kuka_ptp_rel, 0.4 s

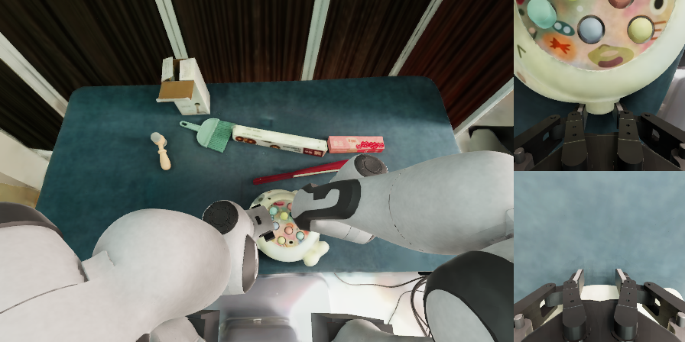R joints 6 6 9 -161 27 166 16, 349 -164 30, -4 13 -99, -96 -29 0, 42. L joints -32 5 -15 -167 -51 178 25, 265 53 31, 4 -12 -99, -91 -42 1, 33. Camera 112 6 875, 41 3 -91, 3 -100 -2

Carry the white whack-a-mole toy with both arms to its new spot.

R: PTP_REL {A1 -0.66, A2 1.07, A3 -0.23, A4 0.39, A5 0.40, A6 0.58, A7 -1.36}
L: PTP_REL {A1 2.47, A2 1.90, A3 -3.04, A4 0.95, A5 -5.94, A6 1.20, A7 5.56}
L: GRIP(0.0)
